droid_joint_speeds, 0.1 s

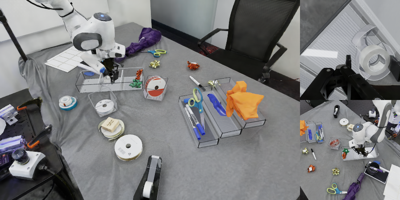R joints -12 35 14 -124 10 157 -20, 544 63 19, -3 21 -98, -16 96 21, 62. Camera 259 -752 602, 41 62 -67, 80 -59 -6

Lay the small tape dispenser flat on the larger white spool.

[0.00, 0.02, -0.01, 0.00, -0.02, 0.01, -0.01, 0.53]
